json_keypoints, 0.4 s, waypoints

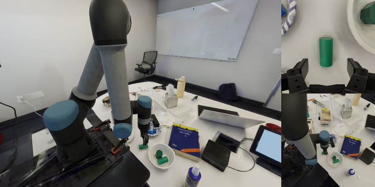R 329 -128 86, -3 2 -100, -54 -84 0, 59. Camera -24 -466 663, 63 63 -45, 70 -71 -2
{"arm": {"points": [332.0, -129.5, 205.7, 350.1, -94.3, 85.7, 307.3, -160.7, 85.8]}}

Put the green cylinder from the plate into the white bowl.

{"arm": {"points": [331.2, -125.1, 203.6, 348.8, -89.5, 83.6, 306.0, -155.8, 83.6]}}
